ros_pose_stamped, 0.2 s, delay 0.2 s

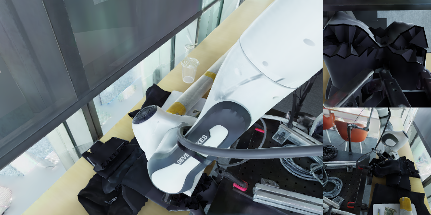R 404 262 56, -37 -2 -93, -6 100 0, 33. Camera 298 551 747, 40 -60 -69, -83 -55 0
pose: {position: {x: 0.4045, y: 0.2616, z: 0.0561}, orientation: {x: 0.027, y: -0.981, z: 0.005, w: 0.191}}
gripper: {position: 0.0325}

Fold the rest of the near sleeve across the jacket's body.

pose: {position: {x: 0.3920, y: 0.2579, z: 0.1096}, orientation: {x: 0.024, y: -0.988, z: 0.005, w: 0.150}}
gripper: {position: 0.0004}
